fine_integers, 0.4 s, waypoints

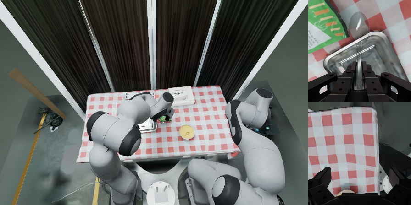R 280 -450 288, -3 0 -100, -100 0 3, 85. L 419 38 115, 9 23 -97, -92 40 1, 7. Camera -146 34 1246, 52 1 -85, 0 -100 -1
28011,-44952,28819,22033,-22123,-316,8492,41919,3766,11523,-16066,24574,2098,695

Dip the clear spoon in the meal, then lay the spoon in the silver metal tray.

27997,-44937,28798,22039,-22118,-315,8492,43260,13456,11595,-17459,24991,1030,20
